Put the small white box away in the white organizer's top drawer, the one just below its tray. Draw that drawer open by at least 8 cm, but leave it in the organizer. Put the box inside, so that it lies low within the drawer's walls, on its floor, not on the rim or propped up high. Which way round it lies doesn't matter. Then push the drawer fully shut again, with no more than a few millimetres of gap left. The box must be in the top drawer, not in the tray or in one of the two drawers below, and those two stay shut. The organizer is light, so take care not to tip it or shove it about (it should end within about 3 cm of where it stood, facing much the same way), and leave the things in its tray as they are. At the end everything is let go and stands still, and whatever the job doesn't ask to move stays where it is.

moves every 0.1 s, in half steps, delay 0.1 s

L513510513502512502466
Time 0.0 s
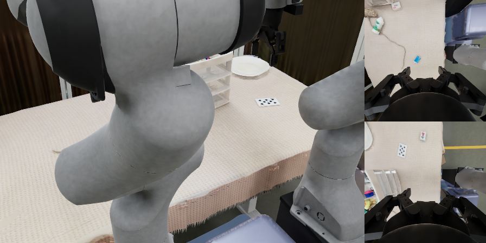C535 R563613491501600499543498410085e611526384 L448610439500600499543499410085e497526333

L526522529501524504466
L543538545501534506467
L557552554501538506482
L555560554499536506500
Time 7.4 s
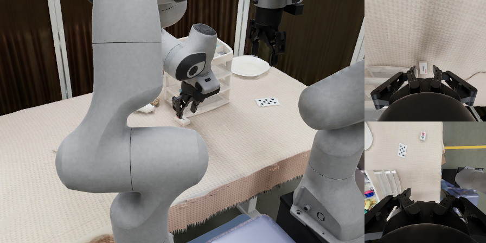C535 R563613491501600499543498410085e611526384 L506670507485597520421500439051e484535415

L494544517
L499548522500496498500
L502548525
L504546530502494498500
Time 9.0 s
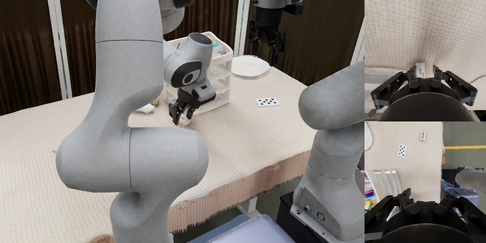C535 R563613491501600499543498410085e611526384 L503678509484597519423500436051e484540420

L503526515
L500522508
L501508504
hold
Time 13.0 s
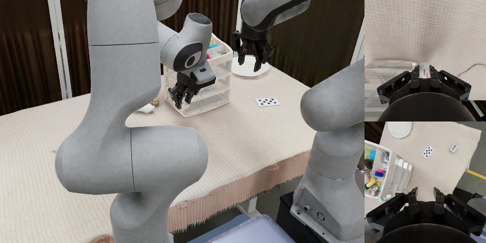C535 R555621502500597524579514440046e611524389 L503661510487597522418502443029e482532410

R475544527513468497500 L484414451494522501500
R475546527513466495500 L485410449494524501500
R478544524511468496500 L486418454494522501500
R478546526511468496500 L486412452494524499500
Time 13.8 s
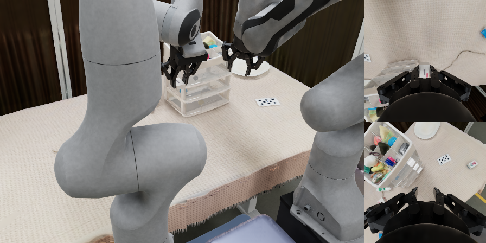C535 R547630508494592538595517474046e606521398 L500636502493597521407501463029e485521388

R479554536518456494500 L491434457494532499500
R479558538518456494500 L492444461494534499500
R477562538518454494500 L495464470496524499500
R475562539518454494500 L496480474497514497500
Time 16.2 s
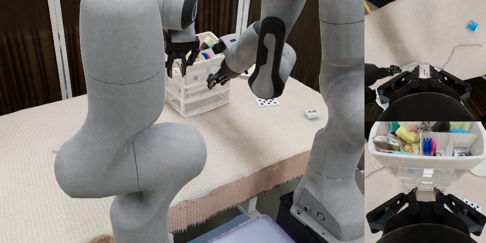C535 R532652527466579552583499555046e568526437 L498626496496598519402500481029e487519377

R496486519505502507500 L501502504
R496488518505502505500 L501502504
R497492514 L501502504
R498496508 L501502504
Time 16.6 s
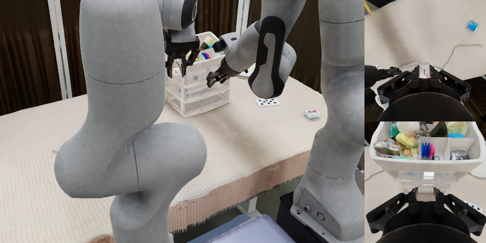C535 R531650529464577553583500555046e568526438 L498626496496598519402500481029e487519377

L501502504
L501502504
L501502504
L501502504
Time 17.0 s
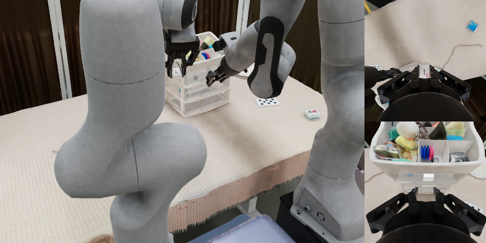C535 R531650530465577554584500555046e568527439 L498626496496598519402500481029e487519377

L501500504
L501500504
L501498504
hold
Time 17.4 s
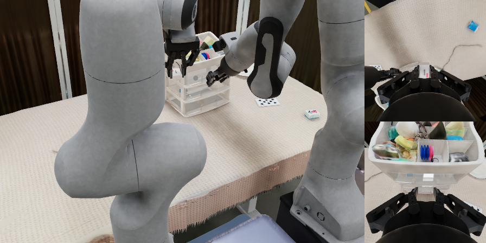C535 R531650530465576554584500555046e567527439 L498626496497598519402500481029e487519377

hold
hold
hold
hold
R496500501 L500500498500500500472
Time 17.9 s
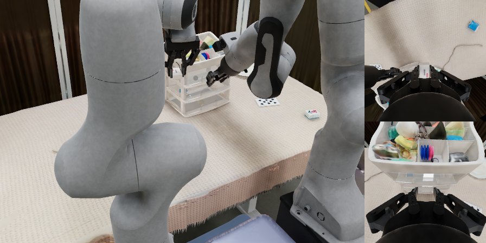C535 R531650530465576554584500555046e567527439 L498626496497598519402501481029e487519378

R490498506 L500500498500500500472
R488498509 L500500498500500500472
R485498513
R486500517
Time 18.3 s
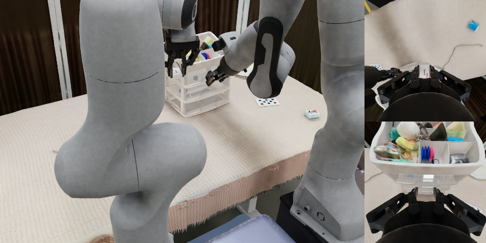C535 R530649530464576554583500555046e567527439 L498626496497598519402501481028e487519378

R487504520
R491506523e505504515
R493508521e504504517
R496508519
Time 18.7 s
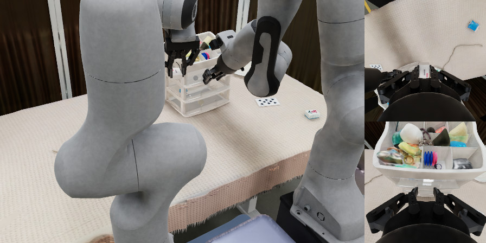C535 R527649532463576554583500556046e567527439 L498626496497598519402501481028e487519378

R500504518
R500504516
R500502516
R501502515
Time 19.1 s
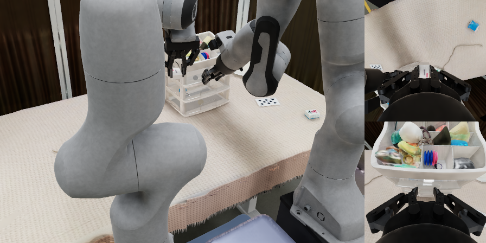C535 R527649532463576554583501556046e567527441 L498626496497598519402501481028e487519378

R501502515
R503502515
R503502515
R501502513
R502502509
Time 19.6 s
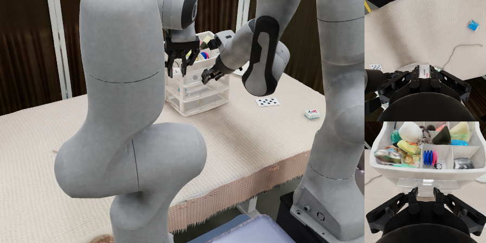C535 R527650534464576554583500555046e567527441 L498626496497598519402501481028e487519378

hold
R500504498
R499504496
R499504496
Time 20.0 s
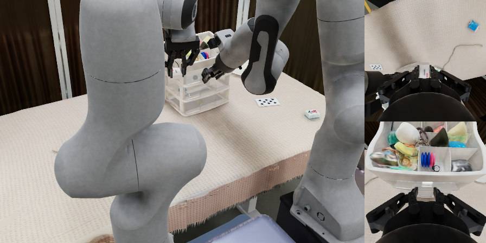C535 R527649535465576554584500555046e567527441 L498626496497598519402501481028e487519378

R499502496
hold
hold
hold
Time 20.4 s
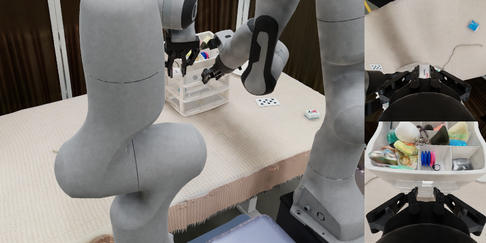C535 R527650535465577554584500554046e567528441 L498626496497598519402501481028e487519378

R498498500
R497496503
R497496505
R496494507
R498496508
R499498506
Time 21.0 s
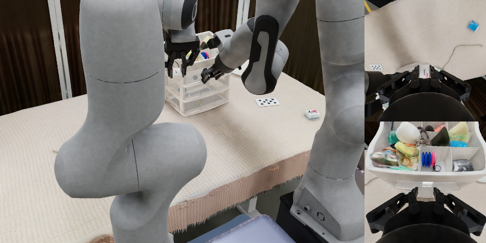C535 R527650535465576554584500555046e567528441 L498626496497598519402501481028e487519378

hold
hold
hold
hold
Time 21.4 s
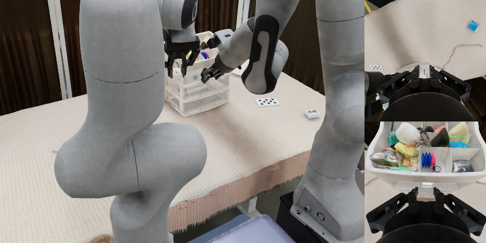C535 R527650535464576554584500555046e567528441 L498626496497598519402501481028e487519378

hold
hold
R500498502500502500512
R500498502500502500512
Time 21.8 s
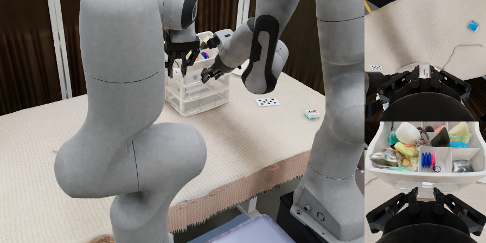C535 R527650535464577554584500555046e567528442 L498626496497598519402501481028e487519378

R500498502500502500511
R496496501
R496492501
R497496497
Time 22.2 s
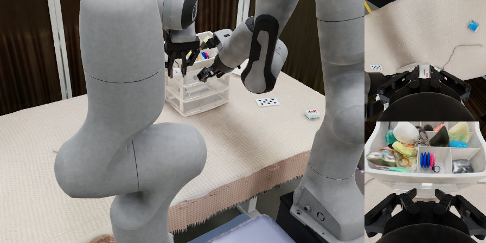C535 R527650536466577554584500554057e567528442 L498626496497598519402501481028e487519378

R502500490
R505500489e515494499
R509502479e519492496
R514504473
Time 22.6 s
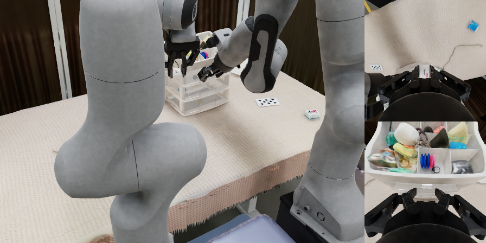C535 R526650536466577554584499554057e567528442 L498626496497598519402501481028e487519378

R522502460498498502500
R530502447496498499500
R537502439494498499500
R540502431493500496500
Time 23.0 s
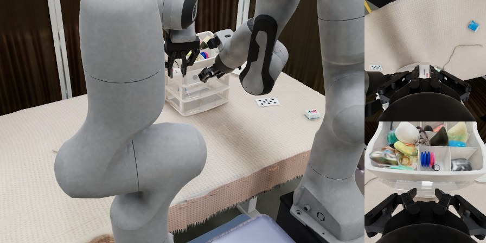C535 R528650534465576554584500554057e569527441 L498626496497598519402501481028e487519378

R543504430493500496500
R543504430491500496500
R542504432491498496500
R542504432491498496500
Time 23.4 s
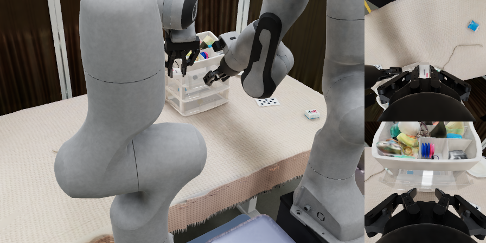C535 R532650528467578554584499554057e574524438 L498626496497598519402501481028e487519378

R542504432490498498500
R536504430490498500500
R528504441489498502500
R523504446489498504500
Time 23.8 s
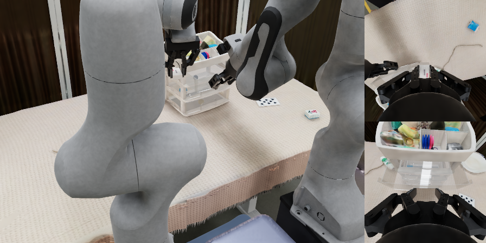C535 R537650522470579553584496553057e582521434 L498626496497598519402501481028e487519377

R519504451489498504500
R519504455491498504500
R518504459491498502500
R516504465493498503500
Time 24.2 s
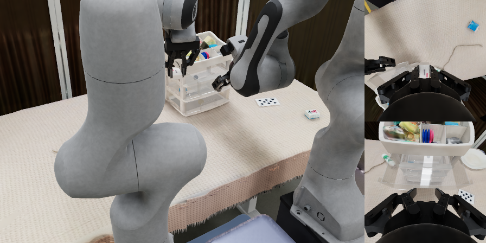C535 R539650518470580551584498553057e589520434 L498626496497598519402501481028e487519377

R516504465493498503500
R516504465493498503500
R517504463493498503500
R516504467493498503500
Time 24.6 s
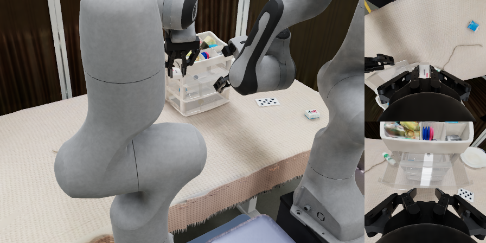C535 R540650516470581551584498553057e592520433 L498626496497598519402501481028e487519377

R513504470493498503500
R510504474493498503500
R510504476493498503500
R509504477494498501500
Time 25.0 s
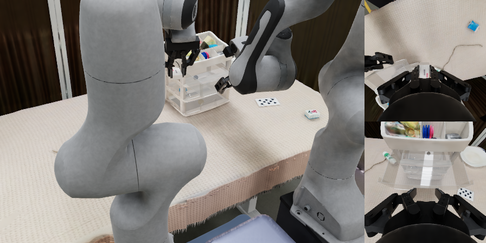C535 R540650515470581550584498554057e594520433 L498626496497598519402501481028e487519377

R509504477494498501500
R507502479
R506502483
R503502488
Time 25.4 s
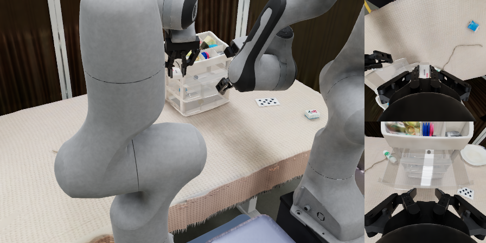C535 R541650513469582549584499554057e596520432 L498626496497598519402501481028e487519377

R499502494
R498502498
R498502502
R497502503
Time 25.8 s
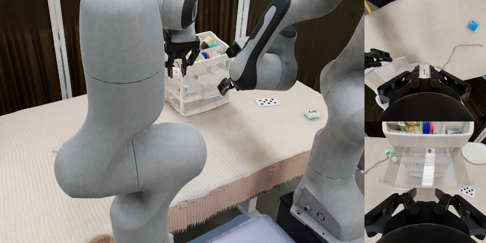C535 R542650512468582548584501554057e599519432 L498626496497598519402501481028e487519377

R497502503
R497502503
R497502503502498498485
R497502503502498498485
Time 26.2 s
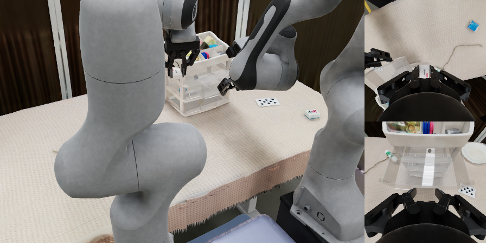C535 R542650512468582547584501554056e599519432 L498626496497598519402501481028e487519377

R497502503502498498486
R501502504
R503502507
R500500500500500500500
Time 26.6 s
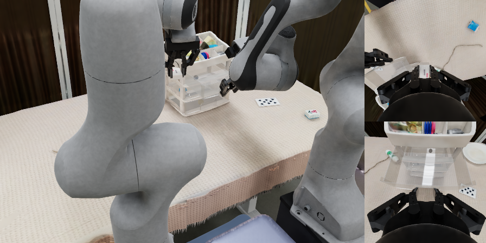C535 R541650511468582547584501555042e599519432 L498626496497598519402501481028e487519377

hold
hold
hold
R506498491498500500500 L510502509
R512498482497500497500 L523502517
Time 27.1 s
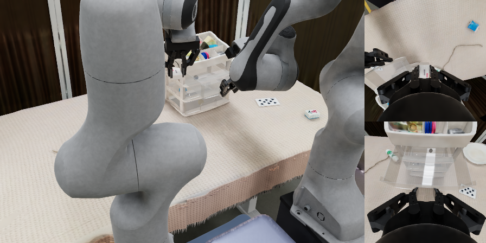C535 R541650511468582547583501555042e599519432 L498626496497598519402501481028e487519377

R533498481493502496500 L540502532
R549496484493502496500 L555504545502500500490
R563490504492502498500 L570506561
R570486518492500500500 L577512575
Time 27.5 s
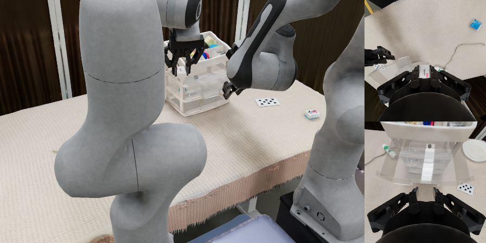C535 R545651510472585545584498555042e599519430 L503625497498598520402501482028e488519378

R571482529491500502500 L579518584
R569480538491500504500 L578522588
R555478537493502505500 L576526587
R543478535493500503500 L575526587497496503490
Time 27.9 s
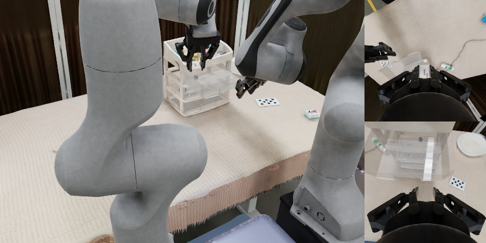C535 R557652514475588541584498554042e603519427 L515624505498597522402502483028e487521386

R523480524 L566540581497496503490
R507482514 L559554575497496503490
R498484508 L538572558497496503490
R495486503 L520580546499494504490
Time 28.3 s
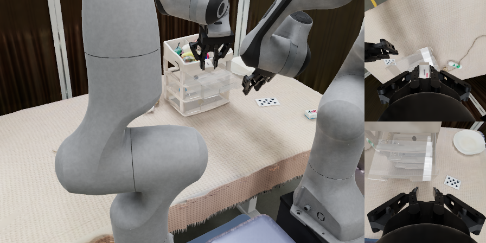C535 R561651517476589539584499554042e604519425 L525628513499598522401503483028e487525397

R497486503 L506570538499494504490
R497486503 L499562533501496504490
R499488504 L497550530503496505490
R500488502 L499542531503496503490
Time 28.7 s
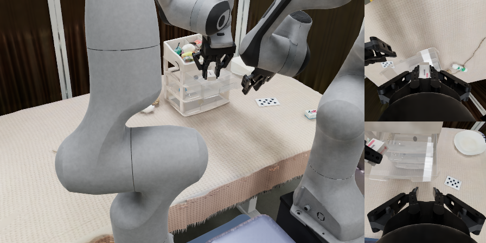C535 R561651517476589539584499555042e604519425 L526638514498598520402502483028e487528404

R500492500 L502536527503496503490
R500494498 L502534525503496503490
L501534523503496505490
L501534523503496505490
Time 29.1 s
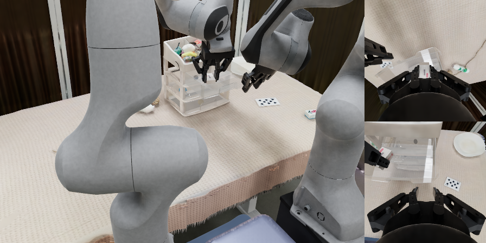C535 R561649518474588539584501555042e606519424 L526641515498598521402502482028e486529406

R501504496 L501534521503496503490
R501506496 L501534521503496503490
R501506496 L501532521503496503490
R501504496 L499528520503496505490
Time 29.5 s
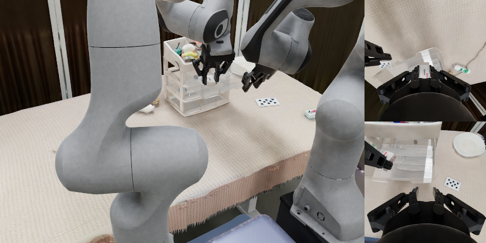C535 R561649518474588539584501555042e606519423 L526643516498598521402502482028e486530407

R500504498 L500524518503496505490
R500504498 L502520519
L502518519
L500516518
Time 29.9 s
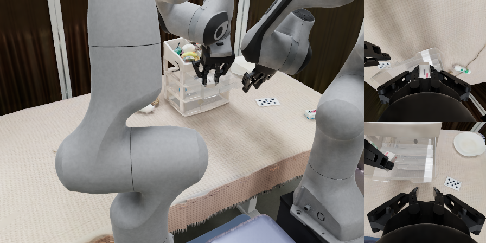C535 R561649517474588539584501555042e606519423 L526644516498598521402502482028e487530408

L500516518
L500516518
L502512517
L503506515
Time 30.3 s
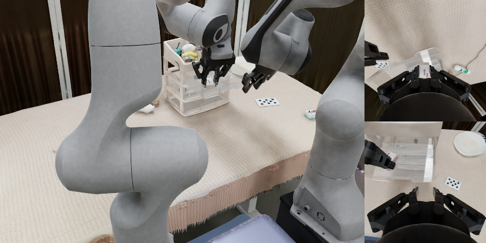C535 R561650517474588539584501555042e606519423 L526646516496597522402501481028e486531409

L502500511
L501496504
L500494500
L499494496
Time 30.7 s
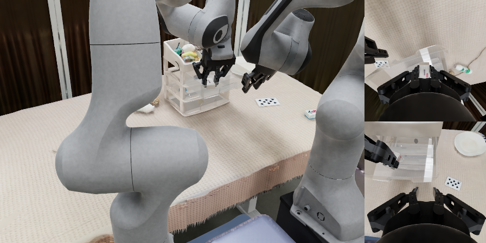C535 R561650517474588539584501555042e606519423 L527647519496597522402501480028e486532411

L497496493
L497498493
L495498493
L495498493
L495498493
L495498493
L497498495
L497496495
L497496495
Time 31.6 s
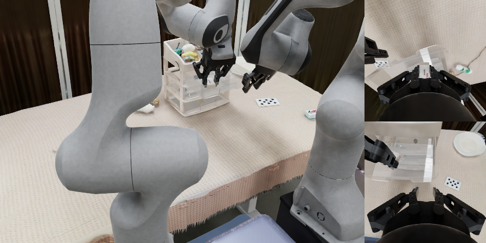C535 R561650517474588539584500555042e606519424 L527647519496597522402501480028e486532411

L497496495
L497496495
L497496495
L499496496
L499498496
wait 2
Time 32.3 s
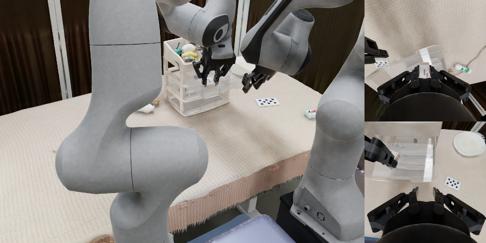C535 R561650517474588539584500555042e606519424 L526646518496597522402500480028e486532411

hold
hold
hold
hold
L500500502500500498514
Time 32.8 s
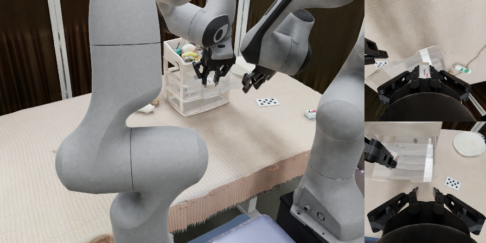C535 R561650517474588539584500555042e606519424 L526646518496597522402500480028e486532410

L500500502500500498514
L502500502500500498514
L502500502500500498509
L500480502
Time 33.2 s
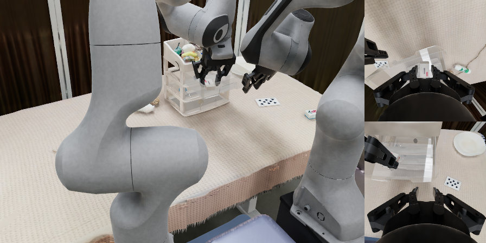C535 R561650517474588539584500555042e606519424 L526646518496597522402500480042e486532410

L500460502
L496432499
L495410495
L496404491
